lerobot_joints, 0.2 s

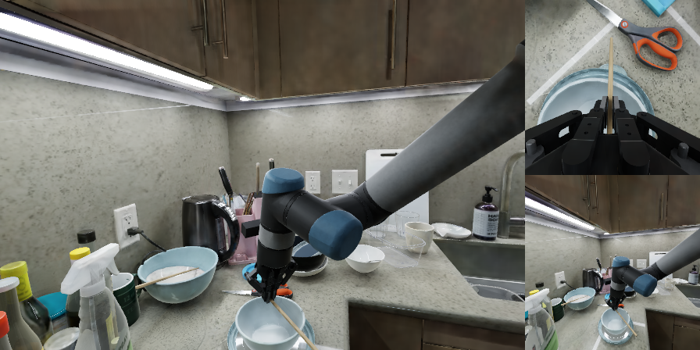R joints -177 -66 108 -148 -93 11, 619 149 82, 27 -5 -96, -15 -99 1, 6. Camera 181 471 441, 80 -58 -15, -59 -81 -4
{"j1.pos": -177.3, "j2.pos": -66.2, "j3.pos": 108.2, "j4.pos": -147.7, "j5.pos": -93.3, "j6.pos": 10.8, "grip.pos": 7}

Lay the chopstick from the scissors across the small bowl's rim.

{"j1.pos": -177.5, "j2.pos": -65.4, "j3.pos": 108.5, "j4.pos": -148.3, "j5.pos": -93.0, "j6.pos": 10.7, "grip.pos": 25}
